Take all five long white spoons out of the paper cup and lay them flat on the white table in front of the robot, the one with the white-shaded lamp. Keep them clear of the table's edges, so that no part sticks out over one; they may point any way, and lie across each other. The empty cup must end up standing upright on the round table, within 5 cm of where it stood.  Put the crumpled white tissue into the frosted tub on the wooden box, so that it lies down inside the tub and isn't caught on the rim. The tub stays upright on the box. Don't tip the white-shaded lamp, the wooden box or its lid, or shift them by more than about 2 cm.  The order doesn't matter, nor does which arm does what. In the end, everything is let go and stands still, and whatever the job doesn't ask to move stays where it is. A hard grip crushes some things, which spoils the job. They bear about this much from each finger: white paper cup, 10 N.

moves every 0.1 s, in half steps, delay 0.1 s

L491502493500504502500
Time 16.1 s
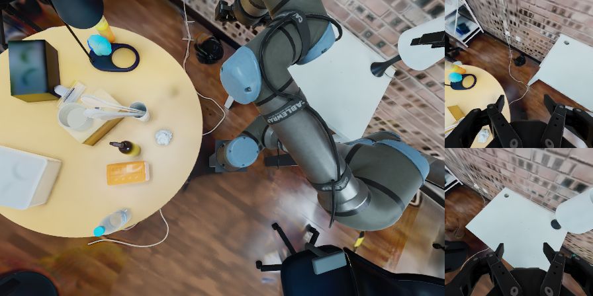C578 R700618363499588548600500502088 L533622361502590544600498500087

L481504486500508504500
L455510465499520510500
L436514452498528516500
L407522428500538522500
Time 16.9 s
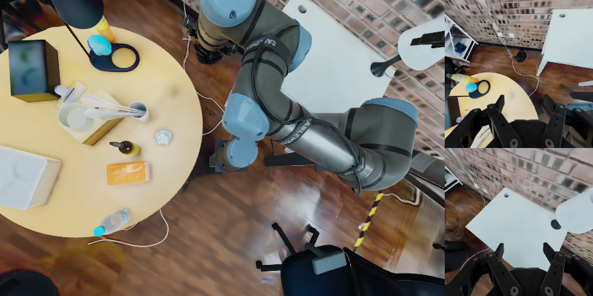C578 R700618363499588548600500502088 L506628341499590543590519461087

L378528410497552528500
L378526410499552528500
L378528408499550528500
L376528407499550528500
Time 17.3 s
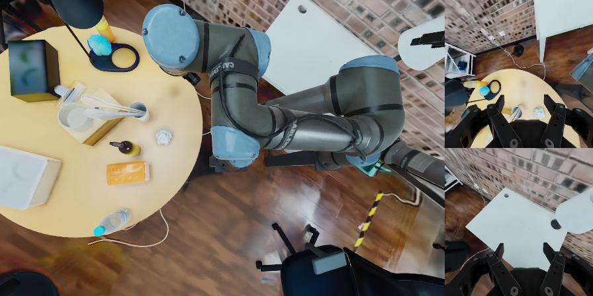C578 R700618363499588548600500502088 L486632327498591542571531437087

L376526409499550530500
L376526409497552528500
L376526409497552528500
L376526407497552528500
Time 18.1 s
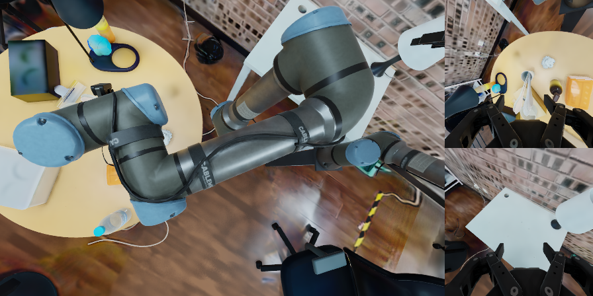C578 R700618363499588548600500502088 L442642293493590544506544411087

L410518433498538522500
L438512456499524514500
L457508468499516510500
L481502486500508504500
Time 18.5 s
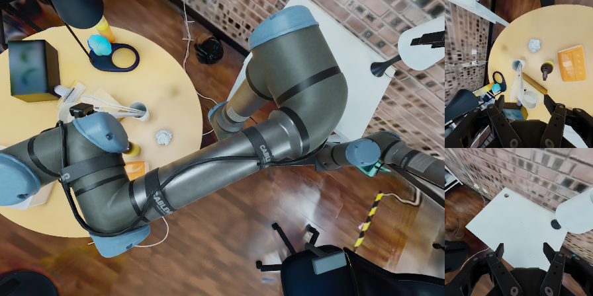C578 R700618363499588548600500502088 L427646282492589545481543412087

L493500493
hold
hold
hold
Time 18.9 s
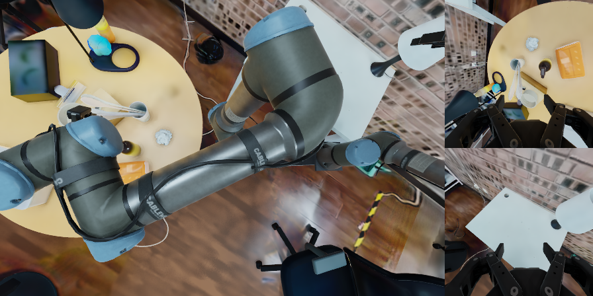C578 R700618363499588548600500502088 L426646281492589545479542412087

hold
L498502502504504502500
L496504502506510505500
L491514505513526509500
L487522505519538512500
L481530508528554519500
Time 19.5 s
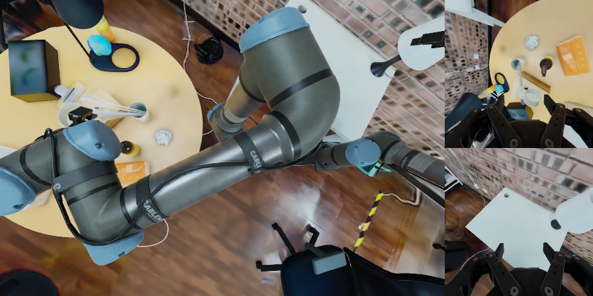C578 R700618363499588548600500502088 L425648282494585552465547419087

L479534510532562521500
L477536510536568524500
L477536510536566524500
L477536508536566524500
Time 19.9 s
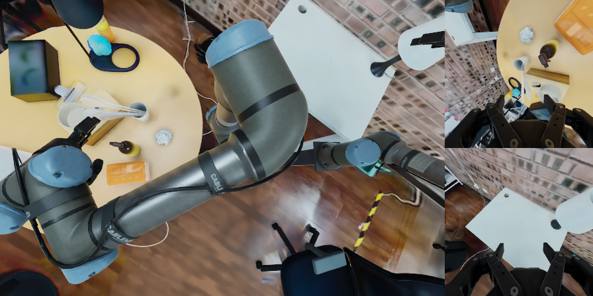C578 R700618363499588548600500502088 L421654284508572569431554451087

L479538510536568524500
L479538512534568523500
L481540512534568523500
L486542519532562521500
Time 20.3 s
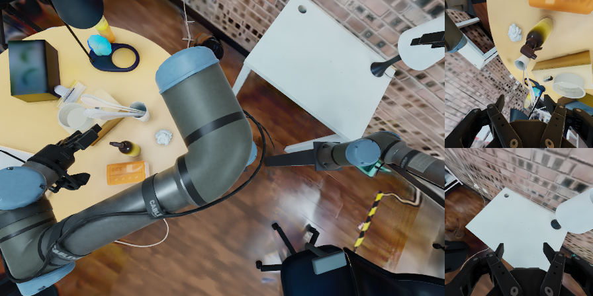C578 R700618363499588548600500502088 L417661286529559575412547497087

L494544523530556519500
L510544539519536512500
L520542546510520505500
L529540553502506500500
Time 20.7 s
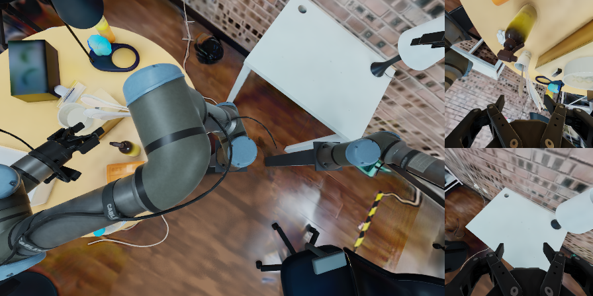C578 R700618363499588548600500502088 L418669292544552573411538526087

L529536551
L526528541
L519520532
L508510517
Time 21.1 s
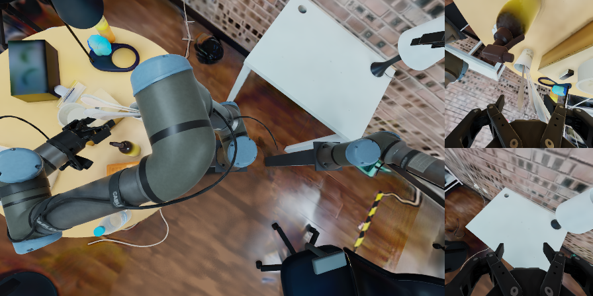C578 R700618363499588548600500502088 L422674299544551573412538527087

L505504509
hold
hold
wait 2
L500500500500500500460
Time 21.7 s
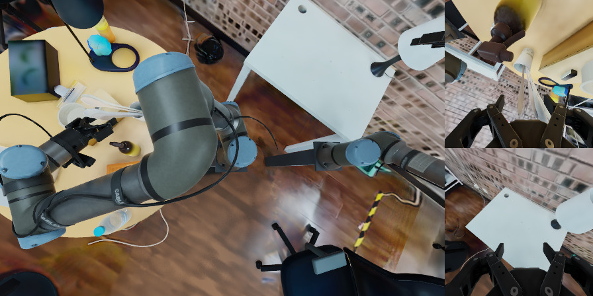C578 R700618363499588548600500502088 L423675300545551573412538527087

L500500500500500500460
L500500500500500500460
L500500500500500500460
L500500500500500500460
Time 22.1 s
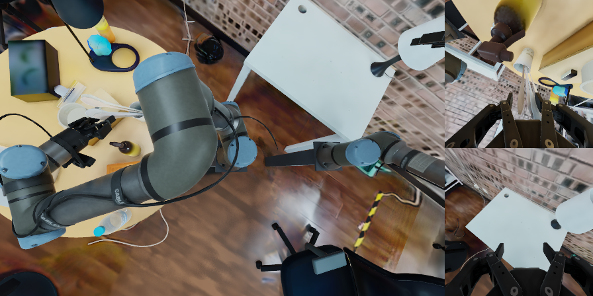C578 R700618363499588548600500502088 L423675300544551573412538527044

L500500500500500500460
L500500500500500500471
L500500500500500500486
L500500500500500500492
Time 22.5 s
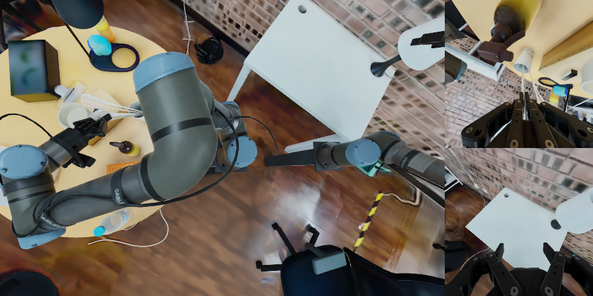C578 R700618363499588548600500502088 L423675300544551573412538527007

L500500500500500500493
L500500500500500500493
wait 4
L496488496
L493476489
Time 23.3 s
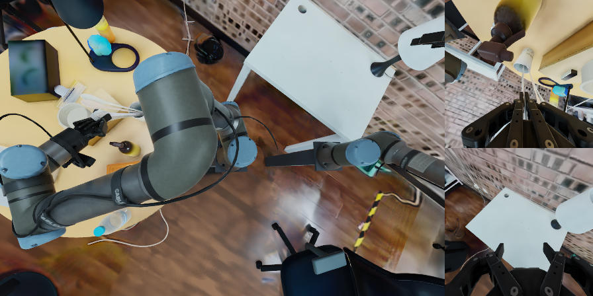C578 R700618363499588548600500502088 L423675300545551573412538527007

L486448479
L483430470
L482404474
L488392481
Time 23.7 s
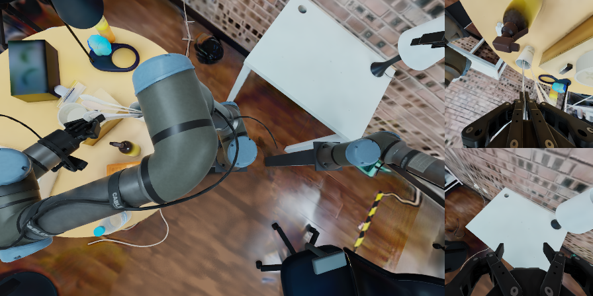C578 R700618363499588548600500502088 L421665296545551573412538527006

L493386489
L495390491
L496420496
L498444496
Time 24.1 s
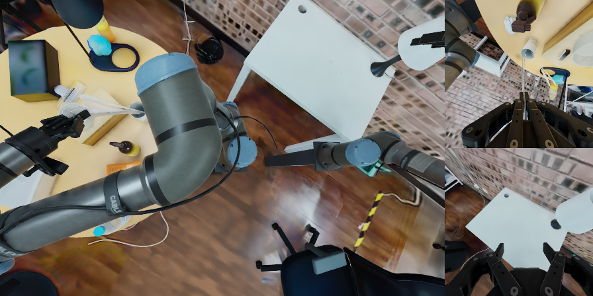C578 R700618363499588548600500502088 L419644294545551573412538527006

L500478498
L500488498
hold
hold
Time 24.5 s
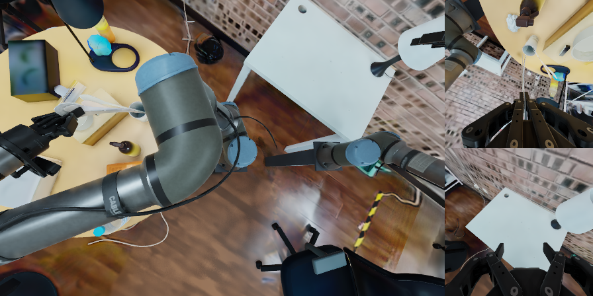C578 R700618363499588548600500502088 L419641294545551573412538527006

L507500509498500500493
L516500518496498498493
L540504544490496495493
L556504564487494491493
L579506592481494488493
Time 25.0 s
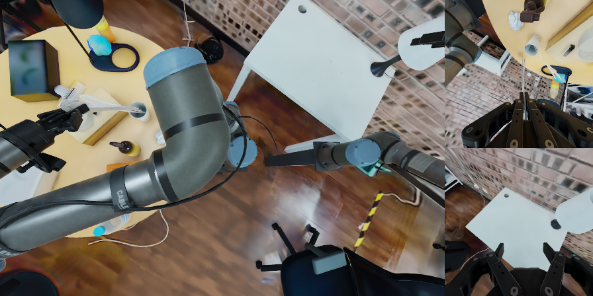C578 R700618363499588548600500502088 L425642300545554572412542523006

L590506605479492486493
L603508617475492486493
L603508617475490484493
L605508617475490484493
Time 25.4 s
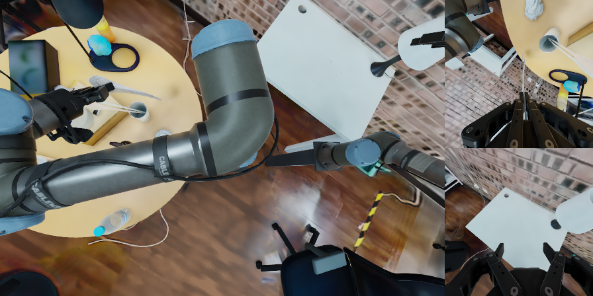C578 R700618363499588548600500502088 L442643320546560566416552512006

L603508617477490484493
L605508617475492486493
L603510617475492486493
L605510615475490484493
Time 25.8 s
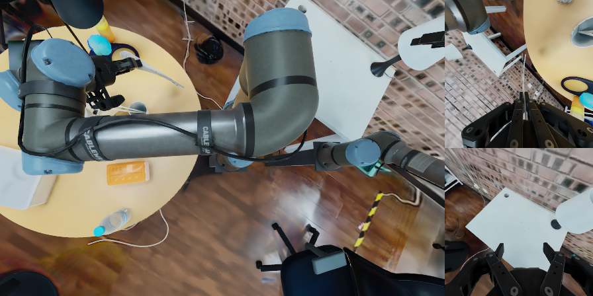C578 R700618363499588548600500502088 L461645341549565559421561499006

L605510615477490484493
L607510613475490484493
L610512611475492486493
L612516608475490484493
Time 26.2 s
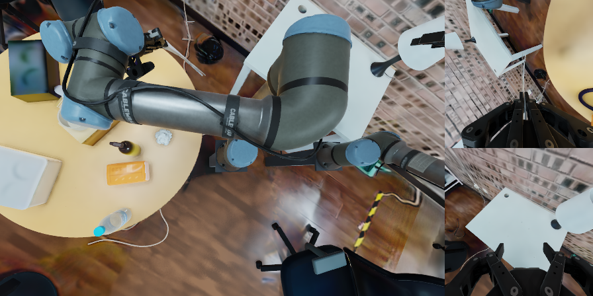C578 R700618363499588548600500502088 L481647362552568551428567484006

L614518606475492484493
L619520602475490484493
L621522600475492484493
L623526595475490484493
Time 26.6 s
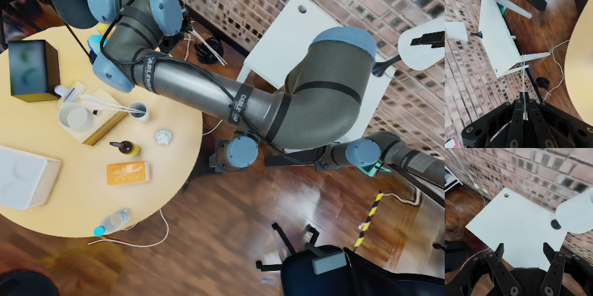C578 R700618363499588548600500502088 L502650380556570544436571469006

L624528593475492484493
L628532587475490484493
L628534583475490484493
L631538577475490484493
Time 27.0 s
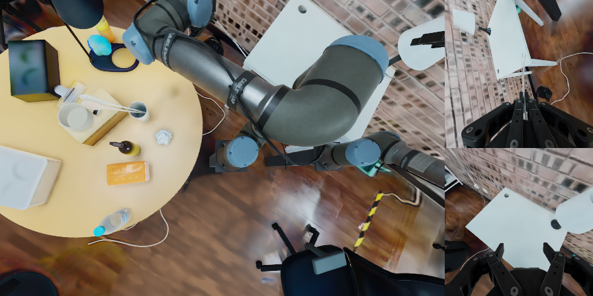C578 R700618363499588548600500502088 L524655397561570537446571455006

L633540575475492484493
L636542570475492484493
L636544566475492484493
L637548558475490484493
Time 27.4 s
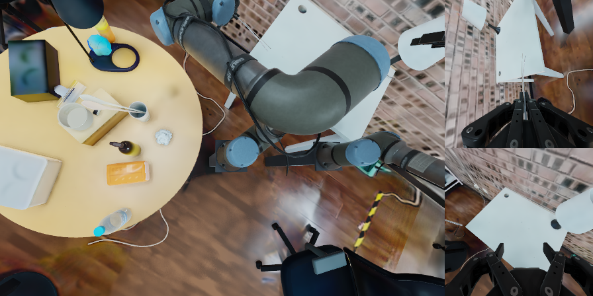C578 R700618363499588548600500502088 L549663410566569529455568442006

L639550556475490484493
L642552550477492486493
L642554548477492486493
L640554544477492486493
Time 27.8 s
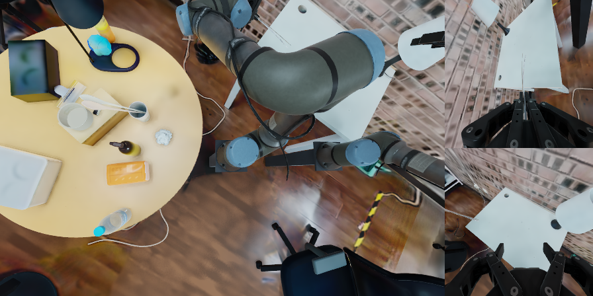C578 R700618363499588548600500502088 L571671418570567524464563431006

L640554544477492486493
L640554544477492486493
L642554544477492486493
L641554542477492484493
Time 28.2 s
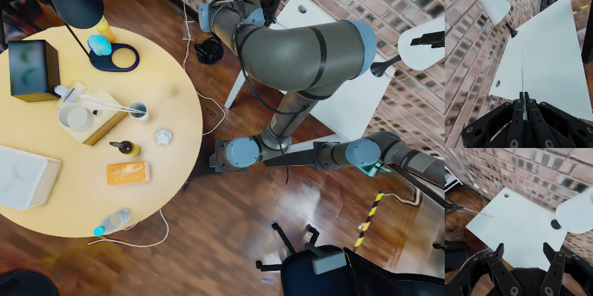C578 R700618363499588548600500502088 L596680426575563518473555421006

L641554542477492486493
L625562538479492486493
L613568535481492488493
L580578524487496491493
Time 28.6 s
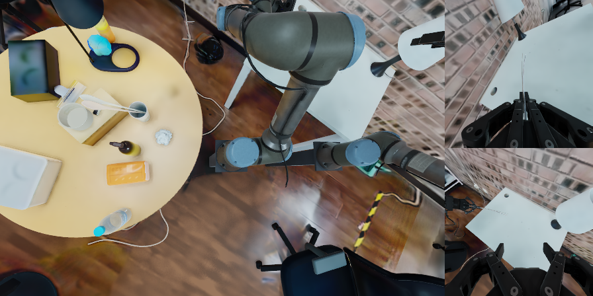C578 R700618363499588548600500502088 L620691433580559514482546413006

L557582518490498495493
L525586509
L512584503
L502566500
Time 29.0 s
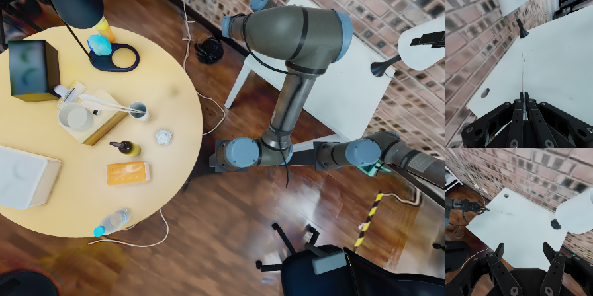C578 R700618363499588548600500502088 L630707436581557512485542410006

L500550498
L500526498500500500525
L500512498500500500525
L500504500500500500525
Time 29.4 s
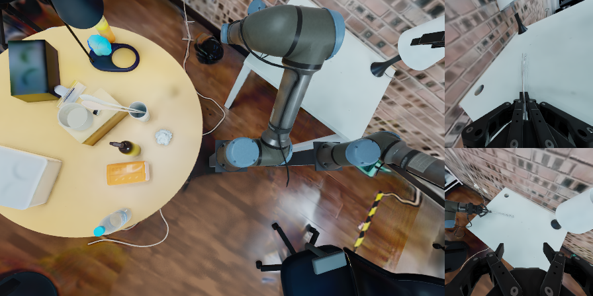C578 R700618363499588548600500502088 L630713436581557513485542410017

L500502500500500500514
hold
hold
hold
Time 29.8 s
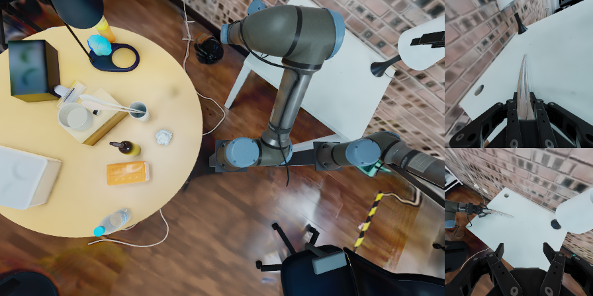C578 R700618363499588548600500502088 L630713436581557513485542410031

hold
hold
hold
hold
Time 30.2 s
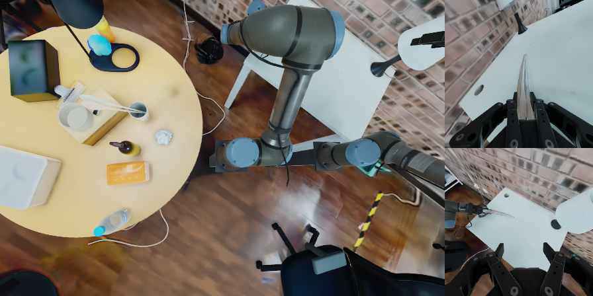C578 R700618363499588548600500502088 L630713436581557513485542410031

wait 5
L498488500
L496476500
L488442499500500500516
L482416498500500500516
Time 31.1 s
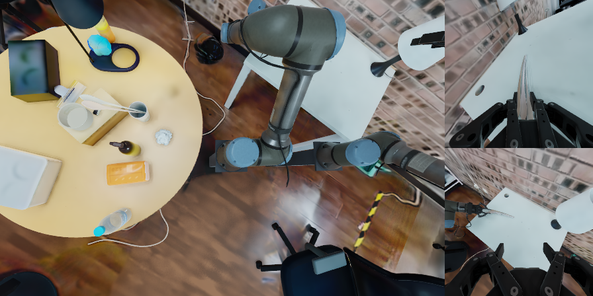C578 R700618363499588548600500502088 L629710436581557512485541410033

L465382492500498500529
L451368489500498502517
L420374478497496506522
L398390470495494510509
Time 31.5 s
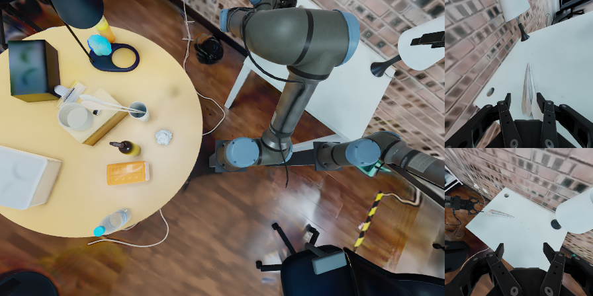C578 R700618363499588548600500502088 L621688434580558513485540410063

L373414461495492514510
L367426459494492516500
L362442456492492515517
L362444456492492515514
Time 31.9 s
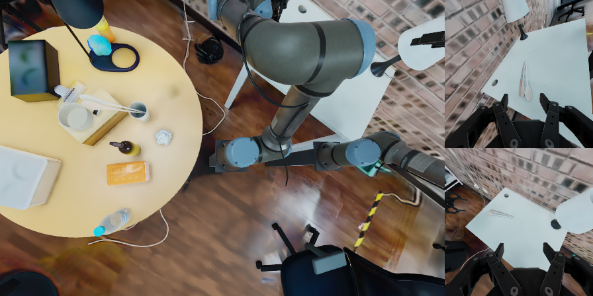C578 R700618363499588548600500502088 L600676428575565514486536408073

L360446456492490515513
L360444456492490517500
L358444456492490515500
L358444454492492515500
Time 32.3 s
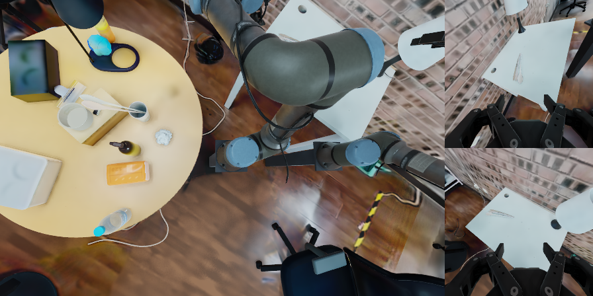C578 R700618363499588548600500502088 L572665419566573514489529405087

L358448452492492515500
L360448450492492517500
L361452446492490517500
L361454442492490517500
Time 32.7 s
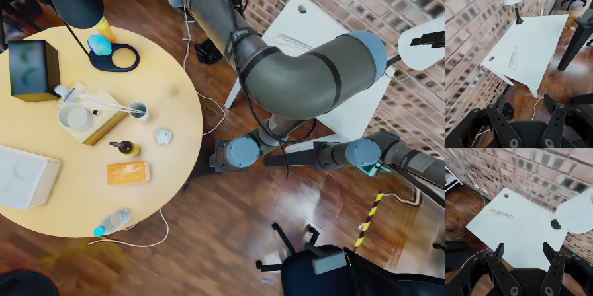C578 R700618363499588548600500502088 L549658411559579514491523403087

L359458438492490517500
L362460436492492515500
L364462432492492515500
L364466428492492515500
